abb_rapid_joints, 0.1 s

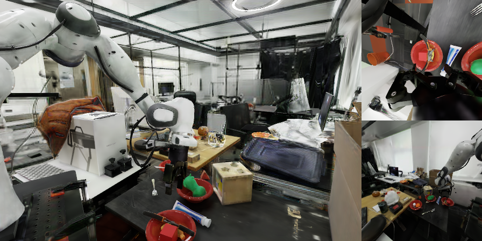R joints 45 55 -47 -119 40 134 32, 479 -80 159, -29 -17 -94, 83 44 -34, 88. Camera 163 -560 547, 58 79 -21, 80 -60 -2
MoveAbsJ [45.2,55.2,-47.0,-118.5,40.4,133.5,32.1], vmax, fine, tool0;
g_MoveTo 87.6;

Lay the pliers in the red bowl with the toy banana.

MoveAbsJ [44.9,55.4,-46.9,-118.0,40.4,133.3,32.2], vmax, fine, tool0;
g_MoveTo 87.1;
